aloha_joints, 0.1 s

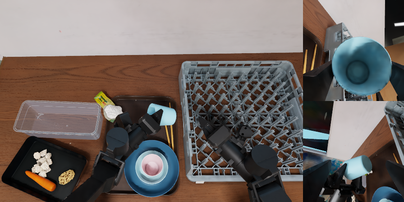R joints 18 44 20 14 -15 68, 280 -112 240, 83 54 -17, 5 -36 -93, 86. L joints -26 80 26 44 15 -67, 336 35 194, 74 -65 -18, -10 -37 92, 69. Camera 61 57 837, 46 -2 -89, -4 -100 0
[-0.455, 1.404, 0.449, 0.763, 0.256, -1.166, 0.81, 0.314, 0.764, 0.355, 0.236, -0.259, 1.188, 1.00]

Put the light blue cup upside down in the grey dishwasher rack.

[-0.461, 1.395, 0.348, 1.014, 0.345, -1.499, 0.61, 0.402, 0.885, 0.172, 0.687, -0.346, 1.503, 1.00]
